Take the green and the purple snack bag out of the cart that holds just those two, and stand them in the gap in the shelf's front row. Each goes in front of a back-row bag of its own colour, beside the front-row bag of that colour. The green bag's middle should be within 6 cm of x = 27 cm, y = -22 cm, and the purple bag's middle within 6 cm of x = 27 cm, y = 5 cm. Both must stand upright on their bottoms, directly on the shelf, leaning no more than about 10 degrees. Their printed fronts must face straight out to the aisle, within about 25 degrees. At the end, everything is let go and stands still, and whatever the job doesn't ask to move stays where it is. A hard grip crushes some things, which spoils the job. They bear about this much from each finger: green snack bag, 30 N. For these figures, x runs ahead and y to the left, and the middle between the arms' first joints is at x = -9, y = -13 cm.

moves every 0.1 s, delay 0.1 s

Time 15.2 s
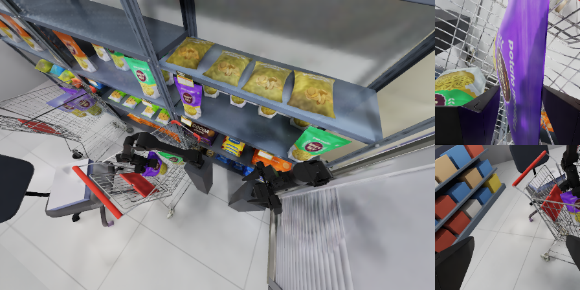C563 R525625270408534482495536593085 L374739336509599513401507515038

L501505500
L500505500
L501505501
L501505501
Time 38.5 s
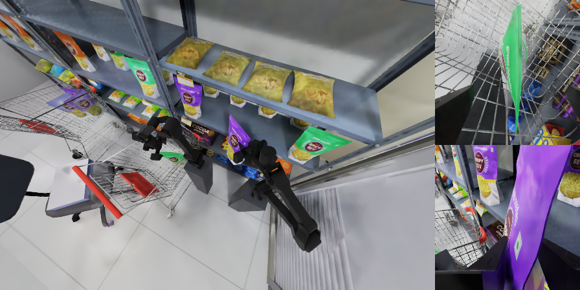C563 R533650338459530586590501543023 L408708350509599510510489599086

R508501504501504499500
R502500501
hold
hold
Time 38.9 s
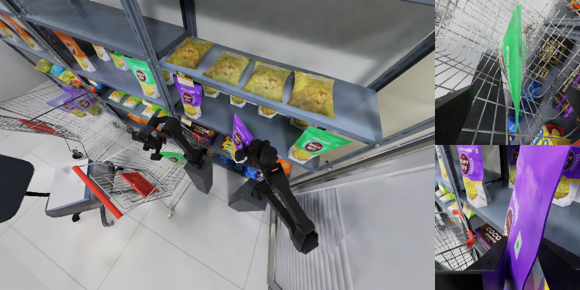C563 R535650339462530588592501540023 L408708350509599510510489599086

hold
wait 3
R499498502
R497495507501499501500
R493490514501498502500
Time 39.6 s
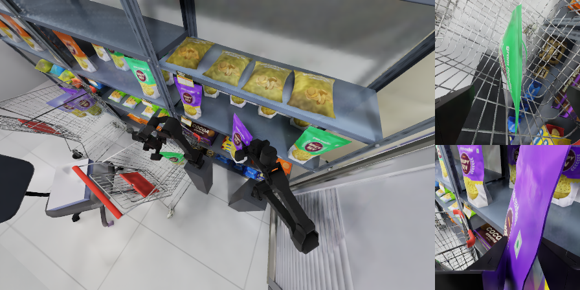C563 R535649340462530588592501539023 L408708350509599510510489599086

R489484522502497502500
R486482529503497502500
R484482536504496503500
R483484541505496503500
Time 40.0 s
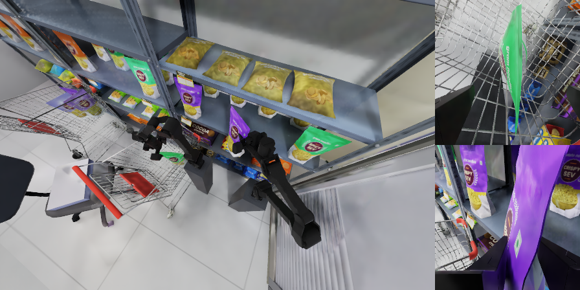C563 R530643351458525587590503543023 L408708350509599510510489599086

R484487545505495503500
R484491547505495502500
R487497548504496502500
R488502547504496502500
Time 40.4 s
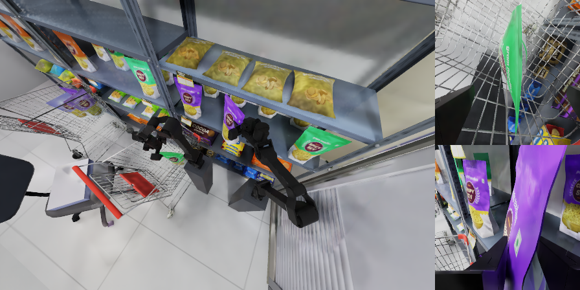C563 R523640370451518585587503549023 L408708350509599510510489599086

R491506544505496501500
R493508538504496501500
R495509530503496501500
R497508522502498501500
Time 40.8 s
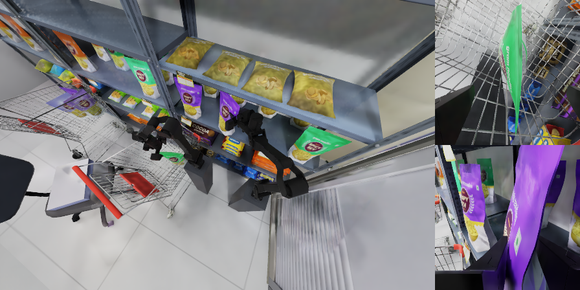C563 R520644386447513584584503553023 L408708350509599510510489599086

R498506513
R499501505
hold
hold
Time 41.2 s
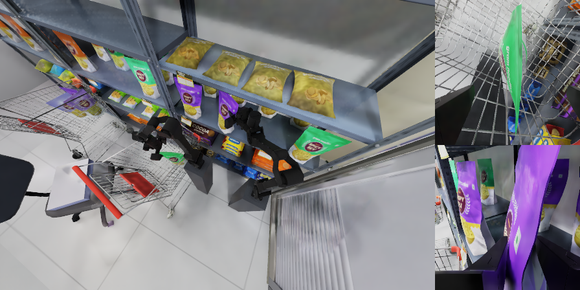C563 R519646389446512583584502554023 L408708350509599510510489599086

hold
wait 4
R500502500
R501504500
R500505500
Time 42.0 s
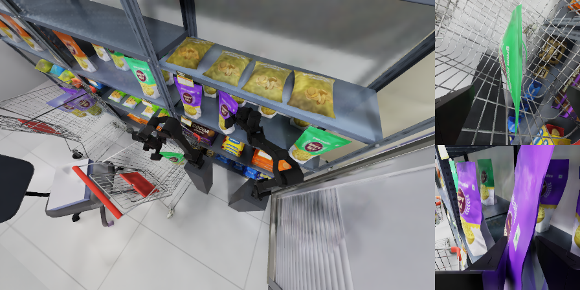C563 R519646389446512583584502554023 L408708350509599510510489599086

R499506500
R499506500
R501504500
R501504500
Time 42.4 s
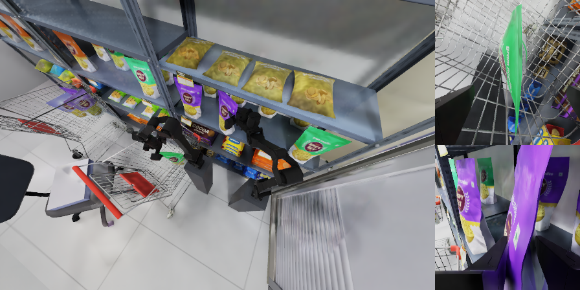C563 R519648389446512583584502554023 L408708350509599510510489599086

R500504500
R500506500
R499506500
R499507500
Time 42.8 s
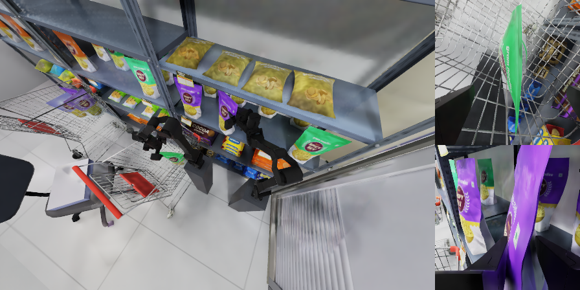C563 R519648389446511583584502554023 L408708350509599510510489599086

R500507500
R500508500
R500508500
R500510500
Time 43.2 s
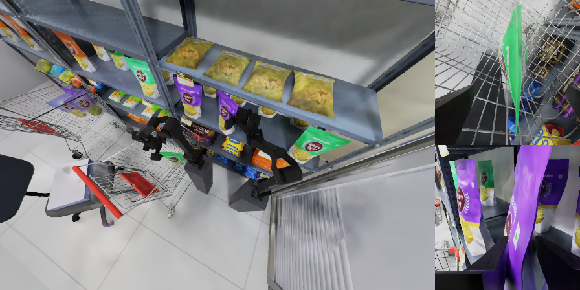C563 R519648389446509584584501554023 L408708350509599510510489599086

R500500500500500500500
R500500500
R499502500
R500503500
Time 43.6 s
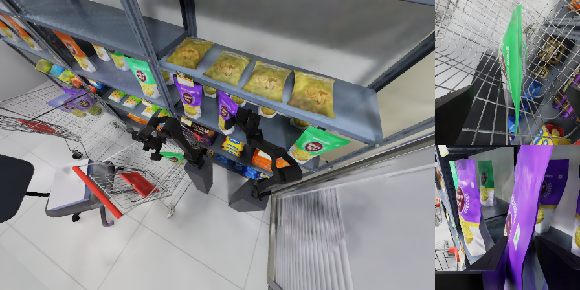C563 R519649389446509584584501554023 L408708350509599510510489599086

R500503500
R500503500499500500540
R500503500499500500540
R500502499500500500540
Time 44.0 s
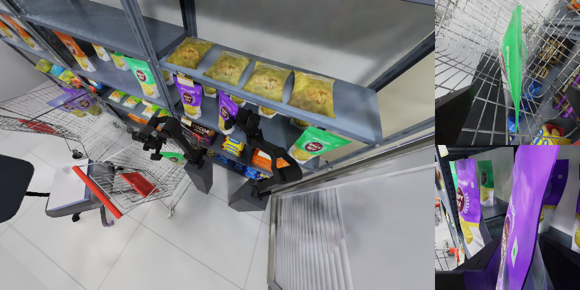C563 R519649389446509584584501554056 L408708350509599510509489599086

R500502499500500500529
R500502500500500500515
hold
hold
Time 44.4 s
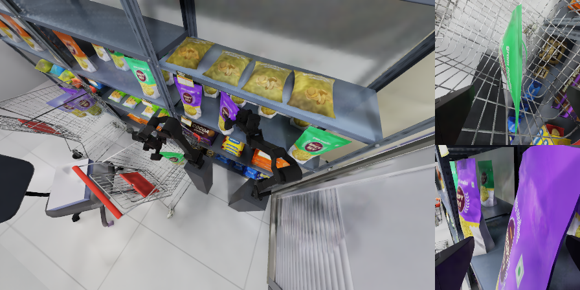C563 R519649389446509584584501554085 L408708350509599510509489599086

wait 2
R501507500499500499500
R501512500499500498500
R500516500498500497500
R501515500499500497500
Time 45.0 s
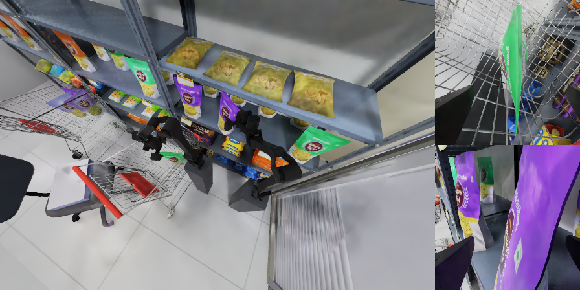C563 R519653389446512583584500554085 L408708350509599510509489599086

R501514501499499497500
R500512500
R501511500499500499500
R501513500498500499500
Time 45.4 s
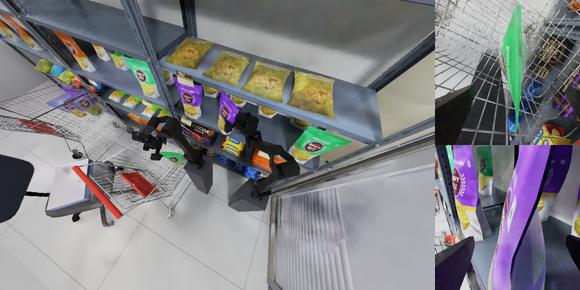C563 R520658389446515583584499555085 L408708350509599510509489599086

R501515501
R500514500498500499500
R501514500498500498500
R501514500
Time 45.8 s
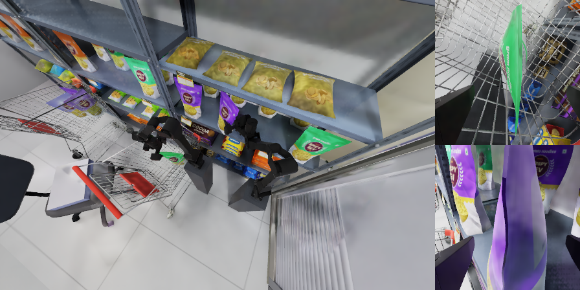C563 R520664389446518582584499555085 L408708350509599510509489599086

R500510500
R501509501499500499500
R502510501498500499500
R503514502
